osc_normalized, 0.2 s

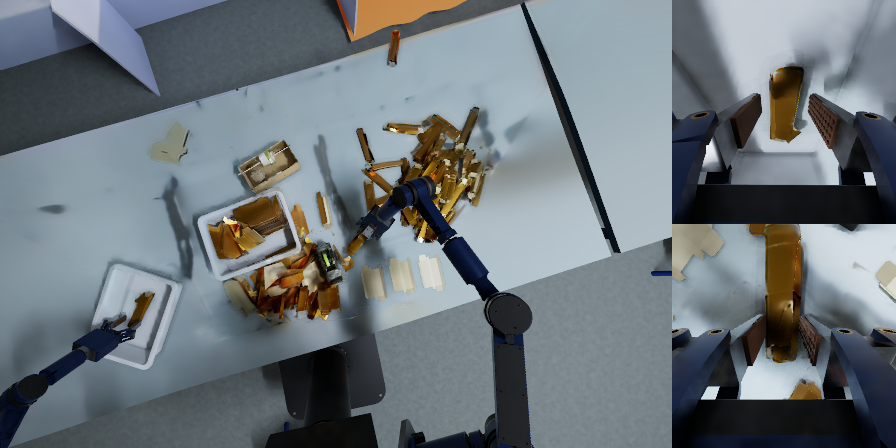R 535 -257 30, -22 26 -94, 77 64 0, 35. L 395 629 43, 24 -15 -96, 50 86 -1, 49. Camera 515 -140 1133, 7 -2 -100, -20 -98 0

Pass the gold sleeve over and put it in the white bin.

[-0.023, 0.046, 0.150, 0.002, 0.004, -0.034, 1.00, 0.087, -0.087, 0.145, -0.001, 0.007, -0.060, -0.33]
